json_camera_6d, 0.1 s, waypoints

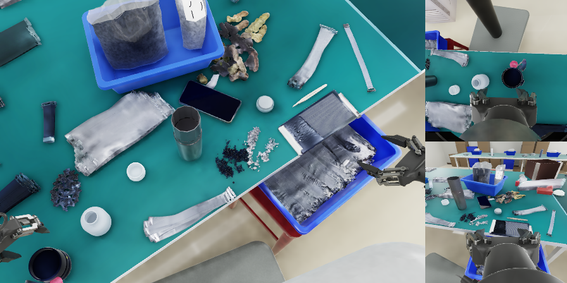R 362 19 936, -56 -32 77, 71 -65 25, 89. L -388 220 885, 21 32 92, -76 65 -6, 80. Camera 1064, 0 -38 -92
{"right": {"position": [0.362, 0.019, 0.936], "rotation": [-0.421, -0.687, -0.592, 0.715, -0.653, 0.251], "gripper": 0.089}, "left": {"position": [-0.388, 0.220, 0.885], "rotation": [0.621, 0.686, -0.379, -0.755, 0.653, -0.057], "gripper": 0.080}}

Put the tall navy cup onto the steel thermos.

{"right": {"position": [0.362, 0.019, 0.936], "rotation": [-0.421, -0.687, -0.592, 0.715, -0.653, 0.251], "gripper": 0.089}, "left": {"position": [-0.392, 0.235, 0.896], "rotation": [0.518, 0.774, -0.364, -0.849, 0.518, -0.105], "gripper": 0.089}}
